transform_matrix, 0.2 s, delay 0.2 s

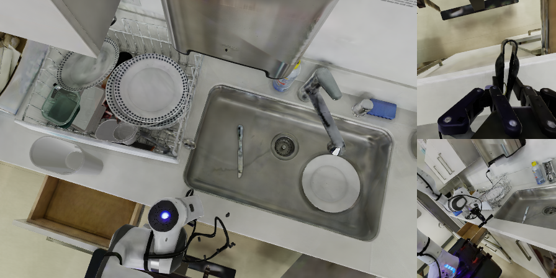R 398 35 42, -2 -1 -100, 22 98 -1, 29. Camera 465 -50 1077, 20 6 -98, 28 -96 0
matrix: -0.975 0.221 -0.023 0.398 0.222 0.975 -0.007 0.035 0.021 -0.012 -1.000 0.042; gripper: 0.029

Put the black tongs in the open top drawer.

matrix: -1.000 0.021 0.001 0.340 0.021 1.000 -0.004 0.166 -0.001 -0.004 -1.000 0.047; gripper: 0.000
